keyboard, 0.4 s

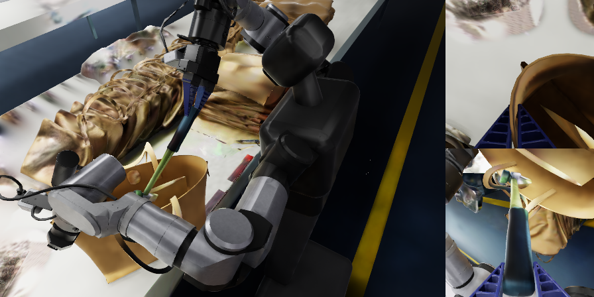R -79 433 532, -31 73 -61, 48 67 56, 29. L -385 652 337, -55 82 13, 23 0 97, 8. Camera 919, 0 72 69, 100 1 0

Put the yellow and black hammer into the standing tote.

R> a12 f97 s20 i4 e2 l4 x29 L> x8
